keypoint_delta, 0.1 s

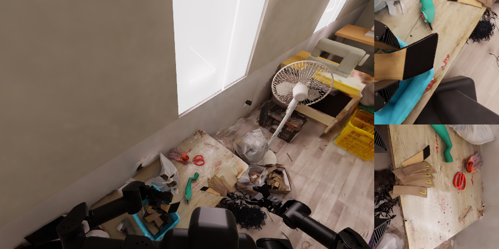R 394 1176 448, -43 67 60, 81 0 59, 88. L -133 1147 344, 36 93 -8, -23 0 -97, 46. Camera 1410, 0 75 66, 100 0 0

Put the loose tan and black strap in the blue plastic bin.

R500500500504500503497500498 L488504498511499543490500454
